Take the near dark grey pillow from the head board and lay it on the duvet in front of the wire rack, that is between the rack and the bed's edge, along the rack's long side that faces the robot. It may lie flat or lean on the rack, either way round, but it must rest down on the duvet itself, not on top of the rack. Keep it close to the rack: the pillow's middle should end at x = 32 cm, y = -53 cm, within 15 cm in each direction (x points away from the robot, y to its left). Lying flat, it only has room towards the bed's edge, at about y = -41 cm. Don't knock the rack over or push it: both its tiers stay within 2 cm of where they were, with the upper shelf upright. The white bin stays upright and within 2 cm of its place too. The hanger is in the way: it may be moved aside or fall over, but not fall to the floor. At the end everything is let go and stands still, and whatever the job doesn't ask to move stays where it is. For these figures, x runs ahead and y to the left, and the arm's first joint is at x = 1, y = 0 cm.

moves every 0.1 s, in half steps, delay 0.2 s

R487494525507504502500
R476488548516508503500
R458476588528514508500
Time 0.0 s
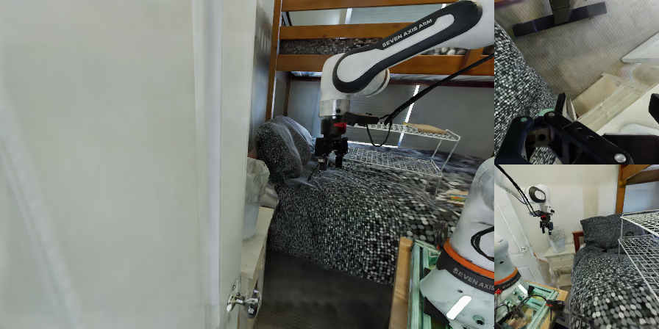C520 R575559403505598479419492442088e651458335

R444468618538518506500
R435462640545522508500
R429462652547524508500
R426462658549526509500
R425462660549526509500
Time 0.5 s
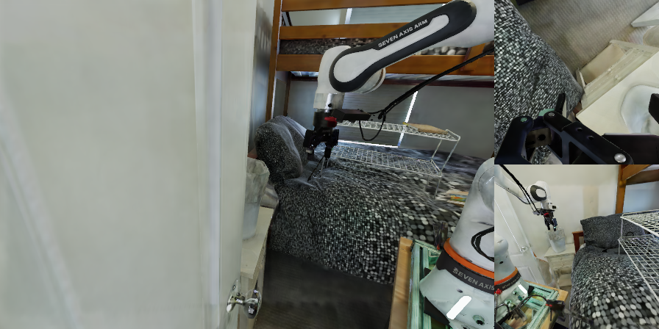C520 R567555419498600498415498448088e649457337

R425462660549526509500
R425462660547526509500
R423460661548526511500
R421460661548526511500
R422462657548526511500
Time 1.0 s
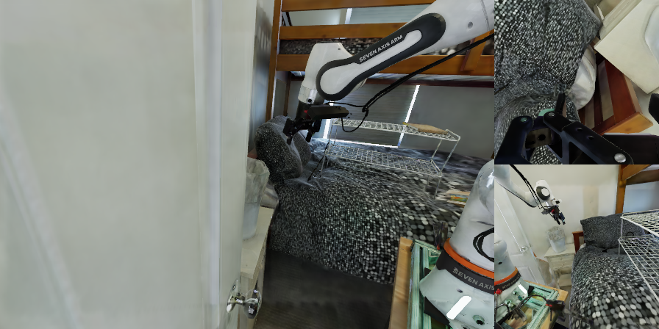C520 R554547446494595530408506462088e640457344

R422464653546526512500
R429468640540522512500
R434470630535520511500
R444474609529516511500
R451474594527512510500
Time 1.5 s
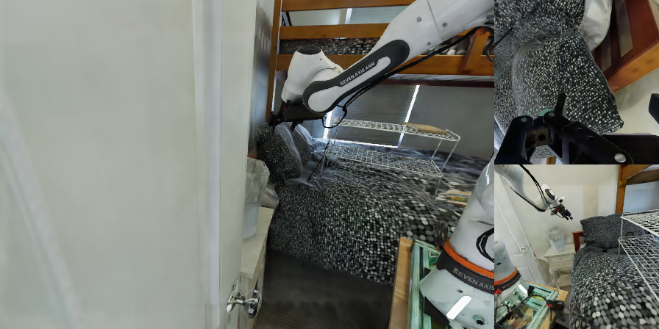C520 R542541471495582558403509478088e629459355

R467482566517508507500
R480488542510506505500
R490490527506502504500
R496490518
R499492515
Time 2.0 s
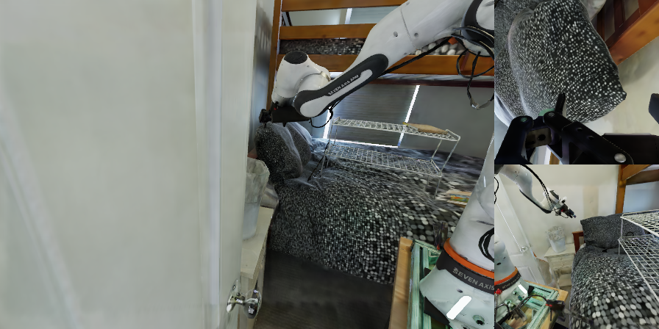C520 R535538483496574567401508485088e623462363

R499494515
R498496513
R499498509
R497500505
hold
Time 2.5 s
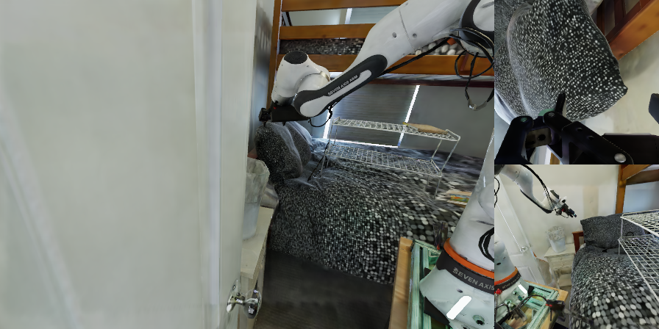C520 R535537485495573568401507486088e623463364

hold
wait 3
R482500515499516498500
R463502529501532496500
R442512553499550492500
R420522571501562491500
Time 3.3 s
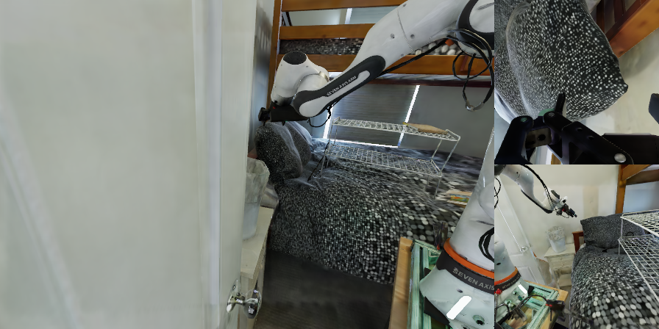C520 R534537486497573568401506489088e621464366

R419544586501560491500
R427564596501554491500
R451578599500540494500
R470580594500530494500
R489570580499522496500
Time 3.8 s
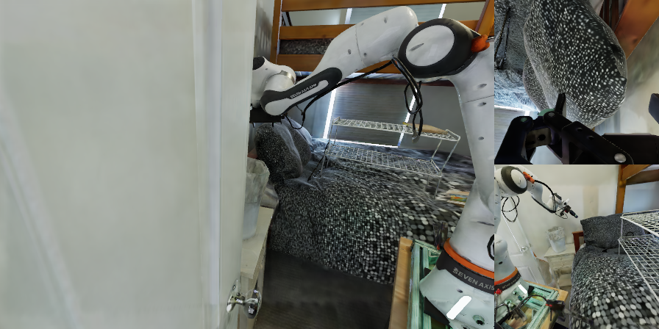C520 R524542497522572566403510521088e604478379

R498560564499514496500
R503548547497510499500
R508540535496506499500
R509532527
R509528520
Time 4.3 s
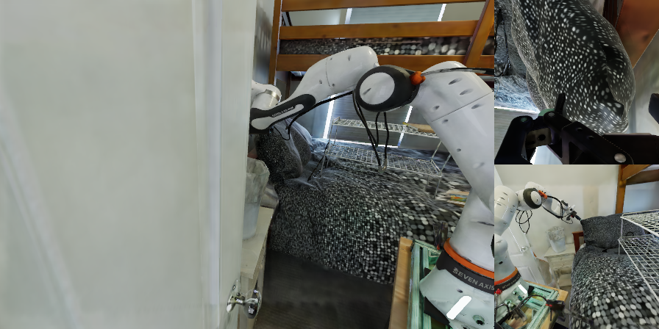C520 R523555512529571564406511531088e593495390

R503518509
R496512501
R492506496
R491502492
R491502492
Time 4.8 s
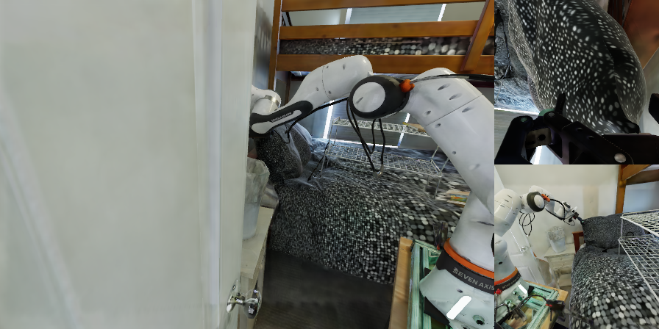C520 R526560517531570564406512533088e593500393

R493502492
R494502494
R496500495
R497500497
hold
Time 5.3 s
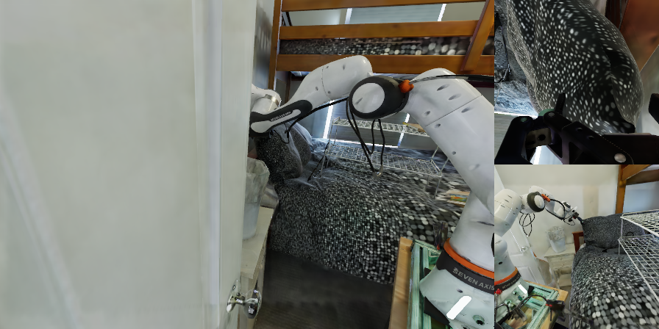C520 R525561516530572563406511533088e592500393

hold
hold
hold
hold
hold
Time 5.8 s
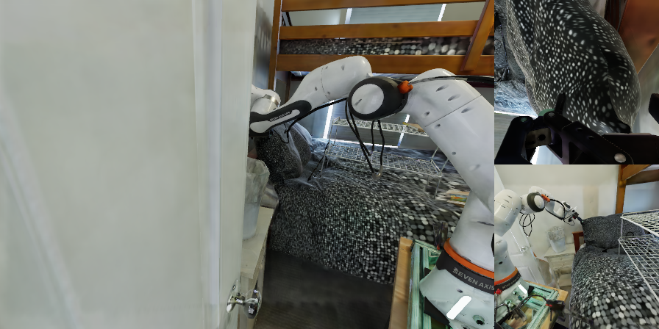C520 R525561516530572562406512532088e592500393

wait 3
R501500497500500500460
R501500497500500500460
R501500497500500500460
R501500497500500500460
R501500497500500500460
R500500500500500500460
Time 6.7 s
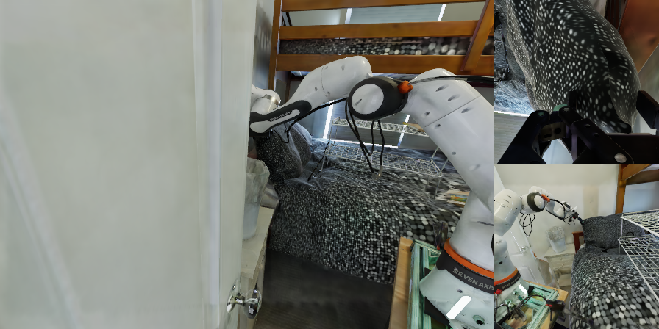C520 R525561516531572562406512532063e592500393

R500500500500498500460
R500500500500498500460
R503502501500500500468
R505502503501500502473
R505502503501500502475
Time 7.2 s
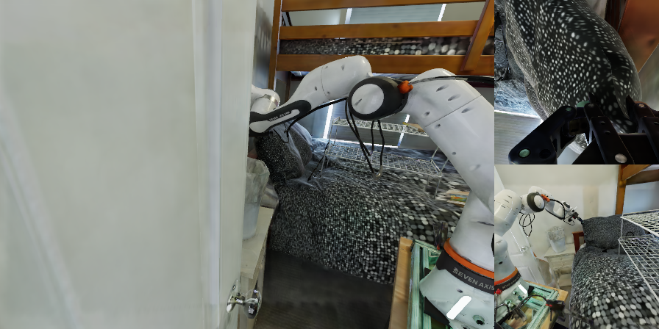C520 R524560516531572562406513532027e592500392

R505502503501500502476
R505502503501500502476
R505502503
R505502503
R505502503
R505502503
R506484498
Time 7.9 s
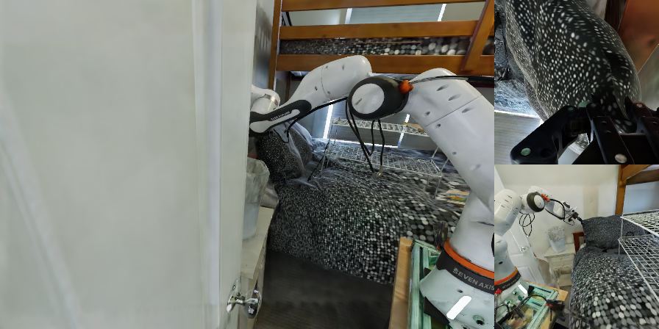C520 R525560516530572562406513531024e592500392

R507466496
R510436486501502504490
R512408479500502506490
R512372466499500509490
R507346451497500509479
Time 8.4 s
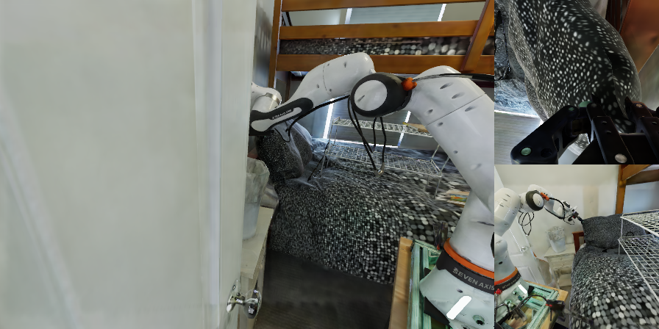C520 R526558515530572562406512532023e593497391

R499324435496496512481
R494312420494494513482
R495310411494494515483
R501310409492492515483
R513318407492494515484
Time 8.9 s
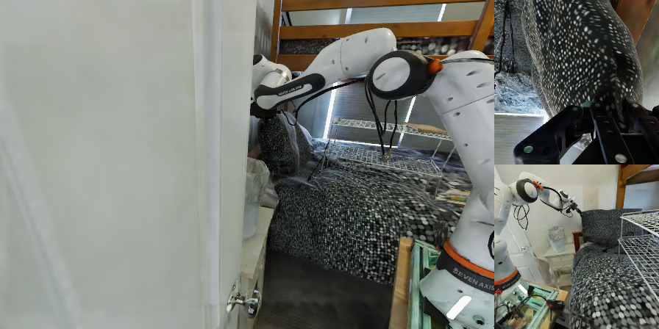C520 R530534512524574562406503533017e600486386

R522322408492494515490
R535328408492494515490
R541334408494492515490
R542350412494492513490
R541362415495492510490
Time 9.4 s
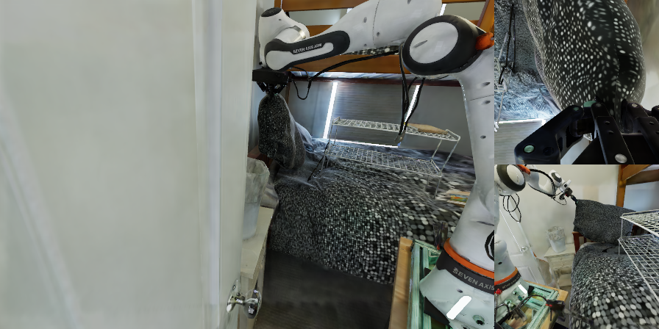C520 R533504500514579560406492533016e609473376

R533384423494492508490
R526402434496494506490
R515430451497494503490
R503452465498494501490
R496468474497494499490
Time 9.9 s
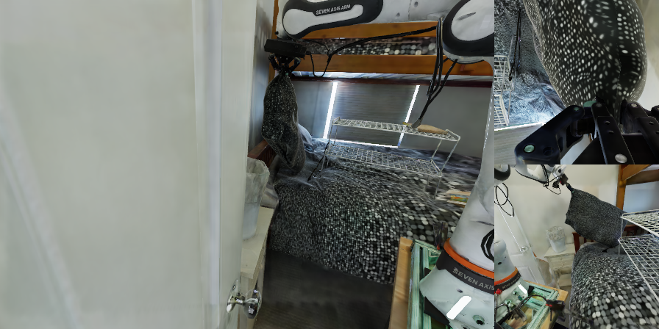C520 R542485489507581559407485532015e618465368

R490474478499492498490
R489474480499494498490
R491474480499494498490
R492474482
R493476485
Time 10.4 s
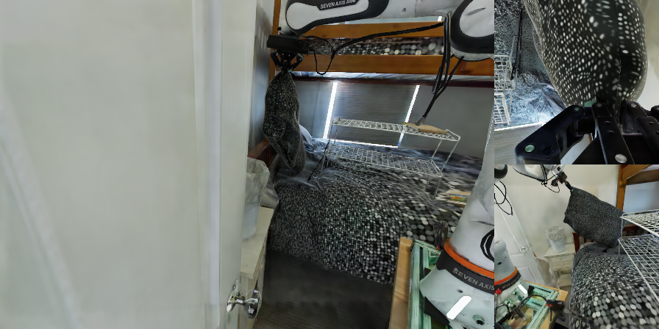C520 R542483488506581559406485531015e619464366

R496480493
R496488501
R498494507
R496500508
R496502508
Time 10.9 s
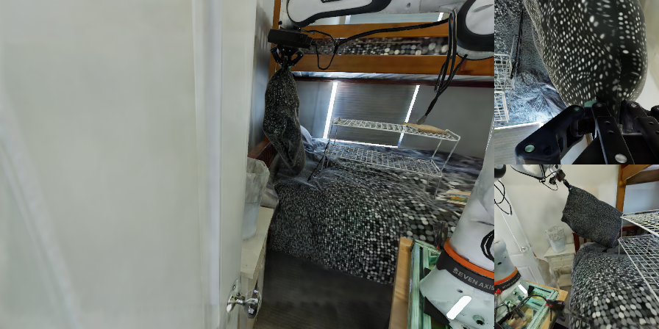C520 R542479484506581558406485530015e620464365

R496504508
R496504508
R496504508
R498504507
R497504505
R499504504
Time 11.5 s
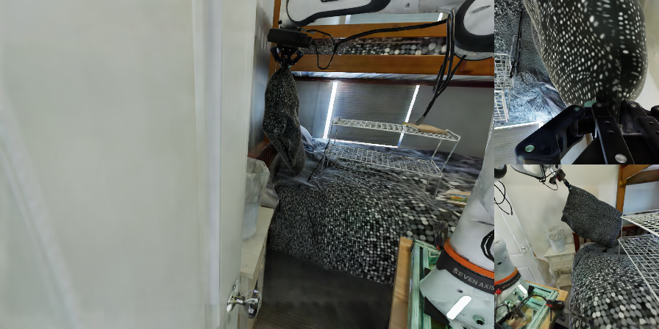C520 R542479485505581558406485530015e619464365

R501504502
R501504502
R501504502
R500504500
R502504499
R502504499
R502504499
R502504499
R524502484493494504490
R546498466484488510490
R583494439473478515490
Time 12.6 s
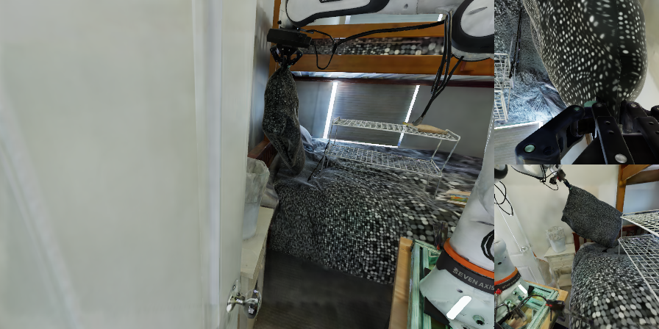C520 R541479485505581559406485530015e619464366

R612490414465472522490
R637488393458468525490
R647488379456464527490
R650492374453460524490
R648498375452458520490
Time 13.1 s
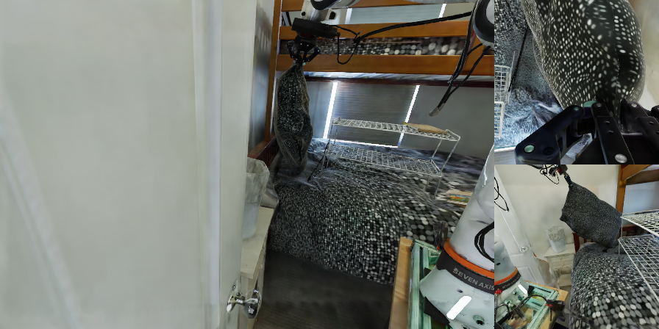C520 R558476481491589545404481518016e629460360

R646502388453454516490
R645506405454452513490
R645508424457450510490
R646508438459450510490
R645508454465452508490
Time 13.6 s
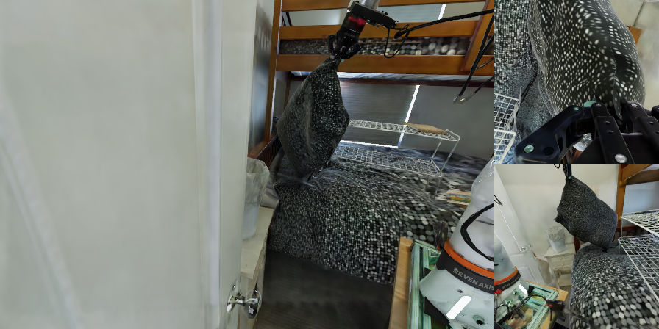C520 R589475466474595515403474498016e641458353

R645510466468452504490
R644514475474456504490
R645518481479458505490
R646522483485462505490
R651526483490464508490
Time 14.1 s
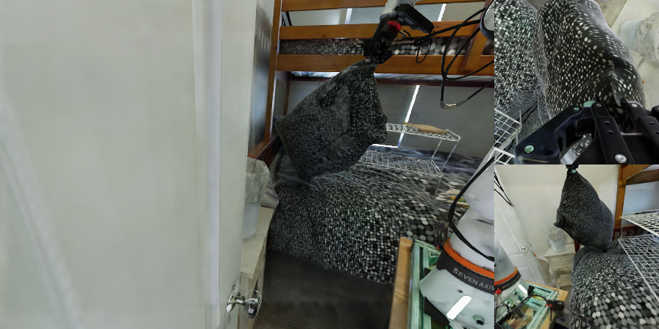C520 R620478461470595491409469474016e643459360

R652532483494470508490
R654536482497474511490
R656544480498478513490
R655548478501482516490
R654554476502488518490
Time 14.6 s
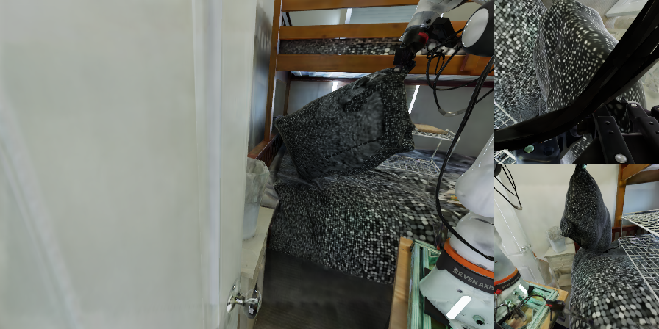C520 R649485461469594484419465454015e646462368

R652560475505492521490
R647568472506496523490
R643574473506498525490
R638582477507500527490
R635588480506500530490
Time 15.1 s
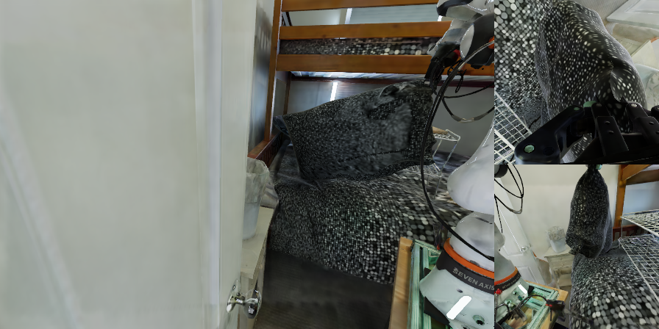C520 R678496459459590485429458444015e653464373

R630596484506502532490
R626600487504502532490
R620606487502500531490
R617606490499498530490
R608604487497498524490
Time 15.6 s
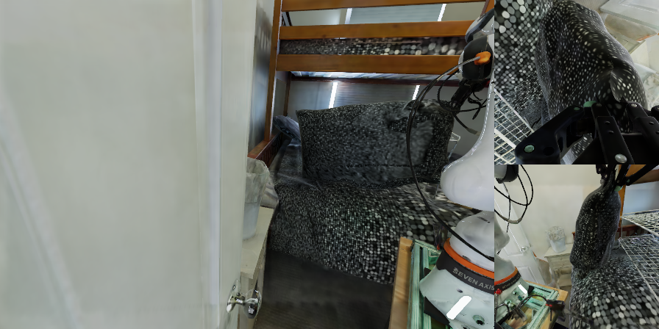C520 R704515455443582489438449440015e664471381

R600602483494496521490
R589592475492496513490
R578584470489496506490
R566568465490496501490
R558554464489498497490
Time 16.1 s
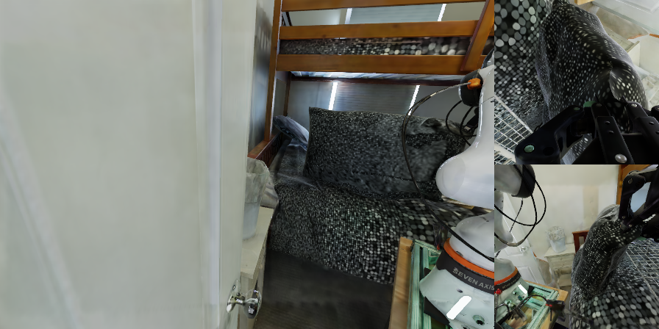C520 R722537452432573488448442437016e678485391

R549540463490500495490
R546532461489500493490
R536520469491500492490
R532514475491500492490
R528510478493502492490
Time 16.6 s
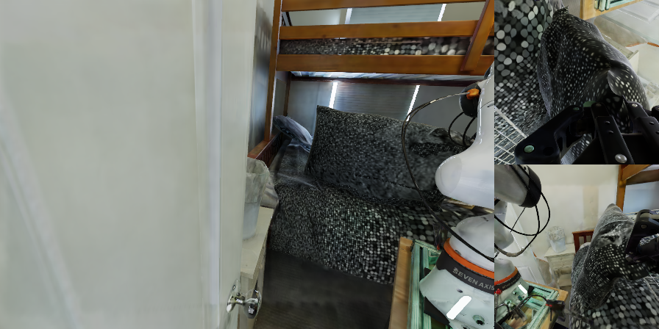C520 R729547449432571485451440437016e684491393

R526506483494502494490
R526506483494502494490
R526506483494502494490
R523504486496502495490
R518504490496502495490
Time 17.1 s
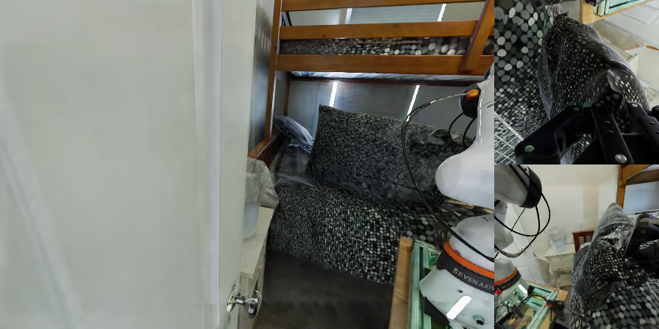C520 R730548447433572483451439438016e684491393

R513502496
R507502502
R504502505
R502502506
R499502504
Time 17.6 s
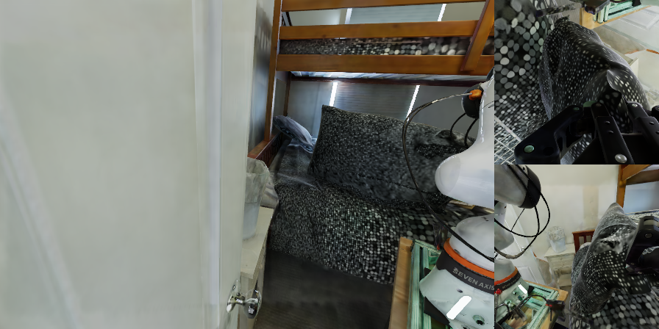C520 R732548445434573482449439439016e685492392

R499500504
R499500504
R499500504
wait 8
R496500501503502501540
R496500501503502501540
